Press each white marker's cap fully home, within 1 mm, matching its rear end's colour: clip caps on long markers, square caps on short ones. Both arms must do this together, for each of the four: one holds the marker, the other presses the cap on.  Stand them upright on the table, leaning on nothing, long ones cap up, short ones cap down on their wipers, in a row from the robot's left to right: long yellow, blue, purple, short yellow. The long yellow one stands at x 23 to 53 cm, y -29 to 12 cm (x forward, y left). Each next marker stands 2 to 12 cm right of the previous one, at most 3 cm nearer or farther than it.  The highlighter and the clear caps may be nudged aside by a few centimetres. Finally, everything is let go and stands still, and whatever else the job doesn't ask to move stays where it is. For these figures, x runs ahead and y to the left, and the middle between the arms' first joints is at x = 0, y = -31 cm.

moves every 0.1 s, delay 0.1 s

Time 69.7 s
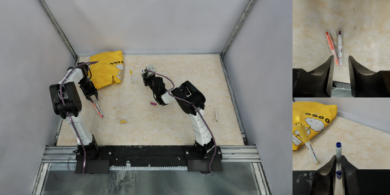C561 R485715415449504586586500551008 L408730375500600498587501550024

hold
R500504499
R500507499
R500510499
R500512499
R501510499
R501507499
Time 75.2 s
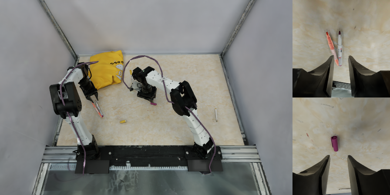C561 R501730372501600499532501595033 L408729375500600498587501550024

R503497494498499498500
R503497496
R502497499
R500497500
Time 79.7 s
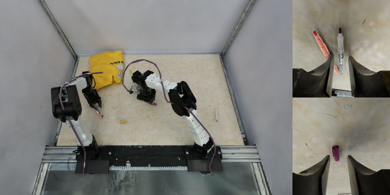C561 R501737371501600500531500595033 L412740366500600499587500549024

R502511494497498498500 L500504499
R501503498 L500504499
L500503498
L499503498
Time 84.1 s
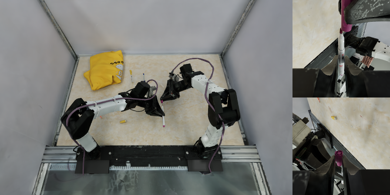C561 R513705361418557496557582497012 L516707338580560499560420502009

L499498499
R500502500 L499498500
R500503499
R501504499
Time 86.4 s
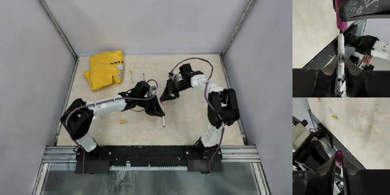C561 R512705361418557496558582497012 L516706338581559499559419501009

R501500498
R501498500
R501497500
R500497500
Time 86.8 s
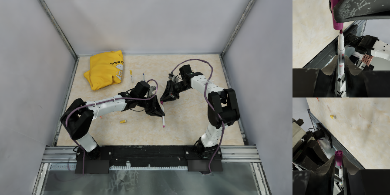C561 R513706360418557495558582497012 L516706338581559499559419501009

R500498500
hold
hold
hold
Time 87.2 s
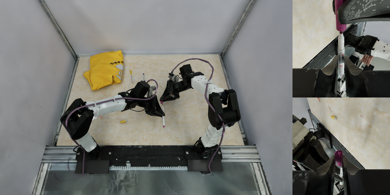C561 R513706360418557496557582498012 L516706338581559499559419501009

hold
R500501501
R500500502
R500500503
R500500505
R502502505
R504503505
R504503505
R504503505
R502503504
R502503504
R503503504
R503503504
R502503504
R502501505
R501498505
R501497504
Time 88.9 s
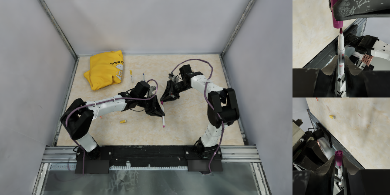C561 R513707360418558495558581497012 L516706338581559499559419501009

R500498501
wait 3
R501500497
R502500496
R502501494
R501501492
R501501492
R501501491
R501500492
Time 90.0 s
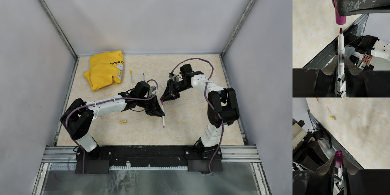C561 R513707361418558496558582497012 L516706338580559499559420501009

R501500493
R501499493
R501499493
R500498495
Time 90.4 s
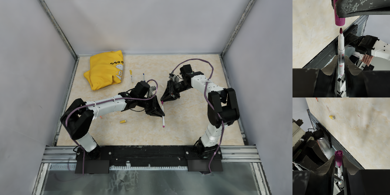C561 R514707360419558495558581497012 L516706338580559499559420501009

R500497498
hold
hold
hold
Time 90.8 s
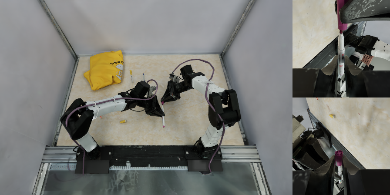C561 R514706359418558496558582497012 L516706338580559499559420501009

hold
R496501497 L498500504500498500492
R493501494500498500490 L496500509500497500492
R493500495 L496500508
R494498497 L498498506
R495498496 L499498504
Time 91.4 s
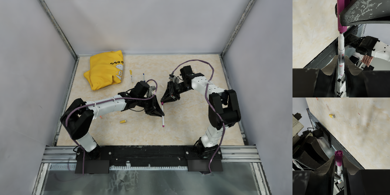C561 R513707359418558496558582498012 L516706339580560499560420502009

R497498495 L500498503
R497498491 L500498503
R497498487 L500498502
R497499485 L499498502
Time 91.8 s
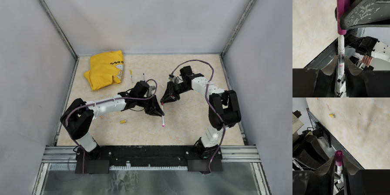C561 R513707358418557496557582499012 L516706339580560500560420502009

R498499484 L499499502
R498499477493498500490 L498497517504494500492
R498498469487497500490 L497494531508490500492
R497497462482496500490 L496491543512486499492
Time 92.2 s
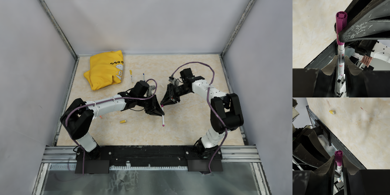C561 R513706354418557496557582500012 L516706339581559500559419501009

R497497452477495500490 L495488556516482499492
R497496441472494500490 L494485570520478499492
R498495435468494500490 L494482579522475498492
R499496436467494500490 L494482578522475498492
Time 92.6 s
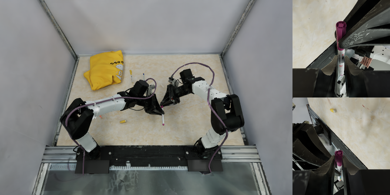C561 R513706353418556495556583500012 L516706341581559502559419501009

R499496437467494500490 L495482578522475498492
R499496437467494499490 L495482578522475498492
R499496437467494499490 L495482578522475498492
R499496437467493499490 L495482578522475498492
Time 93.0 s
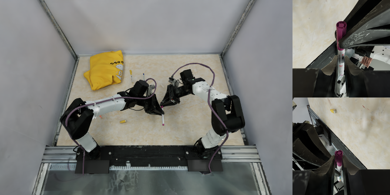C561 R512706352417556496556583500012 L516706340581559501559419501009

R499496437466493499490 L495482578522475498492
R499496438466493499490 L495482578522475498492
R499496437466493499490 L495482578522475498492
R499497455474495499490 L496487557516482499492
R499498473483497498490 L497492535510488499492
R499499489491498498490 L499497514504495500492
R499500506499500498490 L500501494498501501492
R499499505498500498514 L500501495
R499499504498500498513 L499501496
R502498503498500498520 L499502497
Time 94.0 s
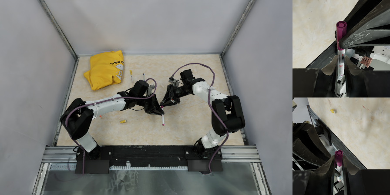C561 R513706352417556496556583500018 L516706340581559501559419501009

R504496504498500498509 L499501496
R509493505499500498506 L500501496
R512490505 L500501496
R525486506500500497500 L499491499
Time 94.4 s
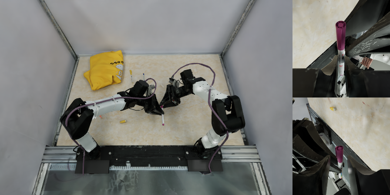C561 R514705351418557495557582498032 L515706341581559502559419502009

R535484504499500496500 L499482502
R546484501499500492500 L498471519511496504492
R552487497498499488500 L499459536524492507492
R556494493497499483500 L497458552536489511492
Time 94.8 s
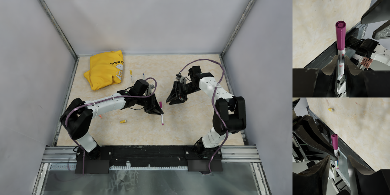C561 R524701355419559499559581498032 L515704342578563504563422503009

R559499491496498480500 L494464560542487515492
R561505489495499477500 L490477564543485518492
R563509489494499476500 L489487565543484521492
R563513489494499474500 L491491565544484521492
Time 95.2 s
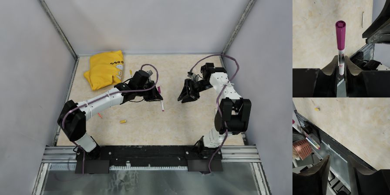C561 R540699355429571502571571497032 L513695360568564537572432486009

R564514490493499474500 L494490568546484521492
R564517491493499473500 L497492574547484520492
R564518492493499473500 L498493577548483519492
R565521493493500473500 L498493577548483518492
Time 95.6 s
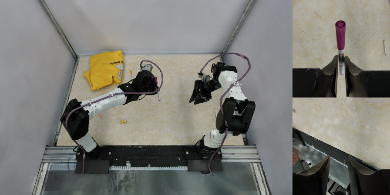C561 R558703354447585503584553494032 L509696377548555568586456475009

R565521494493500473500 L498494575548483517492
R565523495493501473495 L498500568545485516492
R565524496494501472495 L497503562542485515492
R565528498494501473500 L496505555537487512492
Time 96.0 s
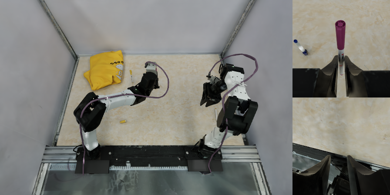C561 R574708352467594501594533489030 L509701397530530590595484474009

R564532497494501473500 L494505550533488509492
R560539494493501477500 L494508541525491504492
R556543494493500479500 L494510536519494500492
R546541496494499485500 L498506526514496497492
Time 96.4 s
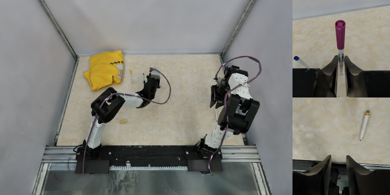C561 R590716352487599501598513486028 L508712410520512597598502479009

R536539498495499490500 L502504519511498496492
R525531499496499493500 L505500511509499496492
R517524498496499495500 L505498508507500496492
R511515497496499496500 L506495506506500497492
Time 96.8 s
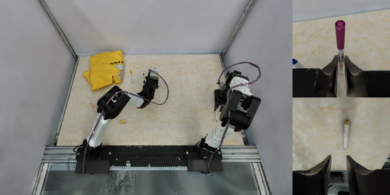C561 R598726351494600499599505486028 L506718415517506598598503483009

R509510497496499497500 L506493505506500497492
R508509495495499497500 L506493505505500498492
R507508493494499497500 L505495504504500498492
R506508492494500498500 L504496504504500499492
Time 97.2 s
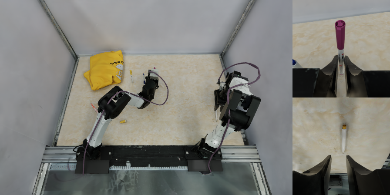C561 R599727352496600501599504487028 L506717415517504598598502483009

R505508491494500498500 L505496504504500499492
R504507492494500498500 L504496504503500499492
R503504494496500499500 L502498502
R502501497 L501498501
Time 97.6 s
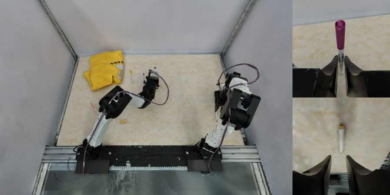C561 R600729351497600497599502487028 L507717416517501598598502483009

hold
hold
hold
hold
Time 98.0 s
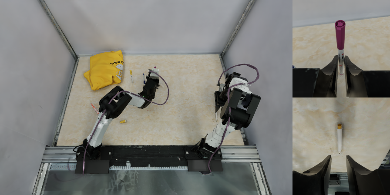C561 R601729351498600496599501487028 L507716416517500599598501483009

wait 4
L500504499
L500507500
L500510500
L500511500
L500509500501500498492
L500507500
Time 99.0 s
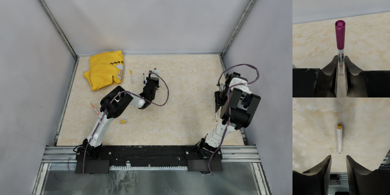C561 R601729350498600496599501487028 L507720416517502598598503483009

L499504501502500497492
L499505500
L499505500
L499505500
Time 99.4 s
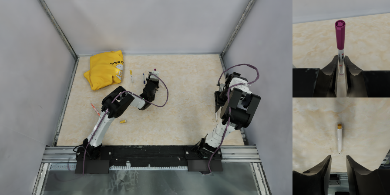C561 R601729350498600496599501487028 L507721416517499599599501483009

L499505500
L499505500
L498505500
L498505500
L499505499
L500504499
L499504499
L499505499
L499504499
L500504499
L499504499
L499504499
L499504499
L499504499
L499504499
L499504499
L500504499
L500504499
L499504499
L499504499
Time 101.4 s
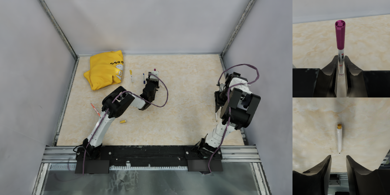C561 R601729350498600496599501487028 L507721416517499599599500483009

L499504499
L500504499
L499504499
L499504499499500501514
L499504499499500501507
L499503499499500501515
L501493501501500499506
L503481501504500496509
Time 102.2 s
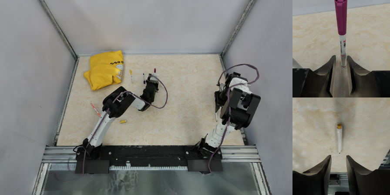C561 R601729350498600496599501487028 L506727415517505598598504483021

L503478498505500495500
L500477488505500495500
L497475479505500495500
L490469460498494488500
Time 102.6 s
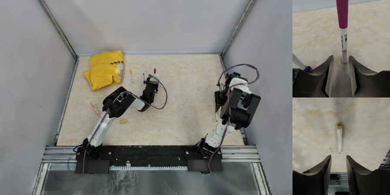C561 R601729350498600496599501487028 L504730413517507598598505483027

L487454446493487479500
L485444445490481472500
L484447452487477469500
L478467462484476472500
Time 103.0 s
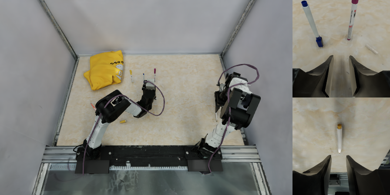C561 R601729350498600496599501487028 L499725398509517598599492492027

L472489464479476477500
L470501463477477481500
L471502461477479482500
L473493460477478479506
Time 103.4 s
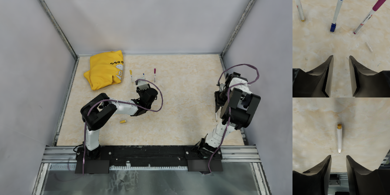C561 R601729350498600496599501487028 L492721388494536593594472517027

L474486460477476477506
L473484457474474473507
L470487453470472471500
L465492450467471470505
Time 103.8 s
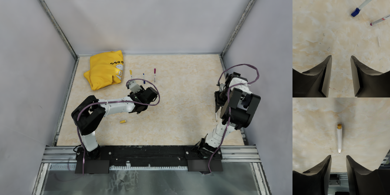C561 R601729350498600496599501487028 L485721378485559579580461545034

L463493450465470470500
L464493450465470469505
L468493449465471469500
L470496446465472469500
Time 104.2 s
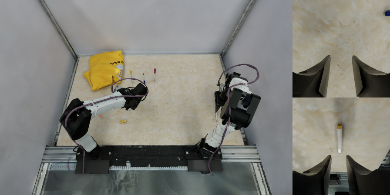C561 R601729350498600496599501487028 L473720366486585551550462577039

L471501444463473469500
L473506443463474470500
L476506445465475469500
L481512450472482475500
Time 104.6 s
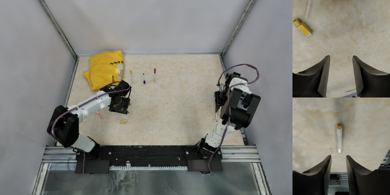C561 R601729351498600496599501487028 L461722354501598518514482597040

L486516456480488480500
L496514470489495486500
L503512483495499490500
L508502497501501493500
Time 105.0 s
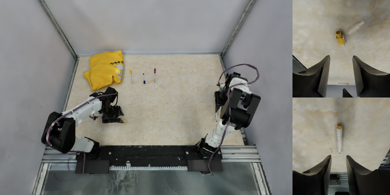C561 R601729351498600496599501487028 L453730341514599497497504600040

L508497502503502494500
L506495502502502496500
L504495500501502497500
L503495499501501497500
